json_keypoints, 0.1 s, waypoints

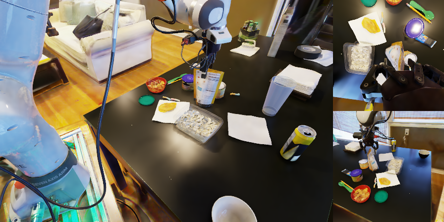R 681 97 174, 1 3 -100, 88 47 3, 75. Camera 141 -406 573, 40 64 -66, 84 -55 -2
{"arm": {"points": [679.3, 93.8, 293.9, 638.9, 74.6, 172.8, 723.0, 119.5, 175.2]}}

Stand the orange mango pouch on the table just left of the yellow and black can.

{"arm": {"points": [683.2, 94.2, 285.8, 673.3, 89.0, 165.1, 703.1, 105.3, 166.8]}}
